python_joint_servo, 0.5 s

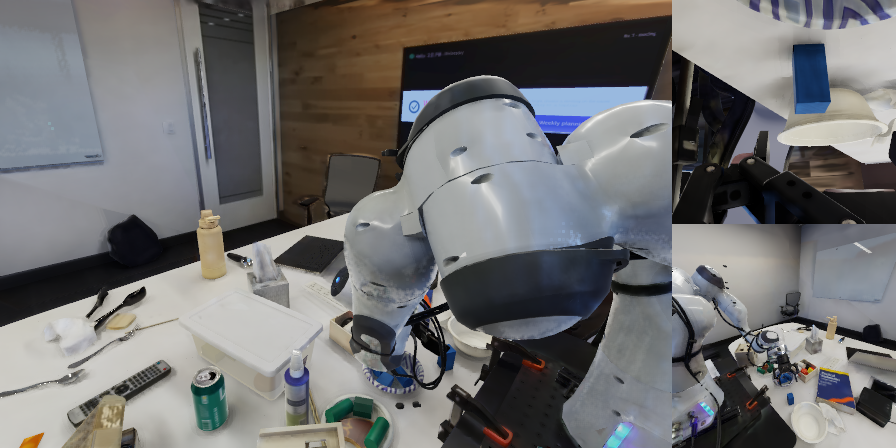R joints 70 70 -48 -134 27 138 118, 343 -125 99, -37 -69 -63, 86 -50 4, 87. Camera 86 558 647, 63 -70 -34, -74 -67 3
arm.servo_j([1.216, 1.228, -0.846, -2.331, 0.466, 2.410, 2.065])
arm.gripper.move(0.087)

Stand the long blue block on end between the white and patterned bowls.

arm.servo_j([1.267, 1.175, -0.887, -2.376, 0.427, 2.384, 2.061])
arm.gripper.move(0.088)
